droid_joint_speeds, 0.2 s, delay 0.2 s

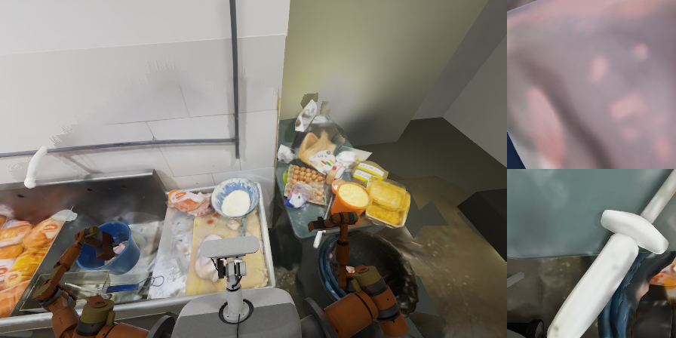R joints 157 -70 -64 -116 14 126 -3, 423 -449 31, 27 1 -96, 0 -100 0, 84. L joints 12 28 -47 -42 -89 64 81, 504 804 -137, 8 -14 -99, -92 -40 -2, 71. Camera -60 -57 1151, 66 -4 -75, -10 -99 -3

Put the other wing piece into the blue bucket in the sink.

[0.00, 0.00, 0.00, 0.00, 0.00, 0.00, 0.00, 0.00, -0.01, 0.00, 0.00, 0.01, 0.00, 0.01, 0.00, 0.21]
